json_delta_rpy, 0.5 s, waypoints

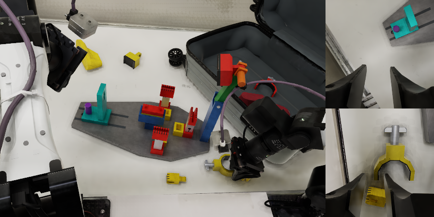R 99 -119 28, -1 51 -86, 100 -1 -2, 29. L 233 325 234, 65 -22 -73, -54 -81 -24, 36. Camera -252 190 710, 63 -15 -76, -8 -99 13

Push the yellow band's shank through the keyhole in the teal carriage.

{"right": {"position": {"x": 2.4, "y": 1.9, "z": -6.0}, "rotation": {"roll": -1.0, "pitch": -0.4, "yaw": -0.4}, "grip": 0.32}, "left": {"position": {"x": -37.0, "y": -151.3, "z": 47.4}, "rotation": {"roll": -31.5, "pitch": 4.5, "yaw": -39.9}, "grip": 0.62}}
